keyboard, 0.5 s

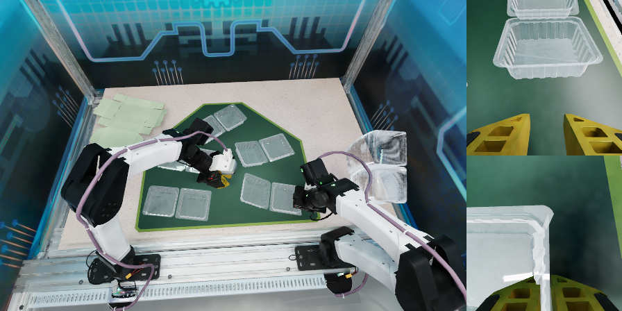R 224 802 322, -13 95 28, 97 18 -17, 5. L -21 742 376, 67 72 -17, -23 -3 -97, 25. Camera 824, 0 85 53, 100 0 0

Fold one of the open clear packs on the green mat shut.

R> d1 f12 s1 x5 L> d10 f36 s2 q1
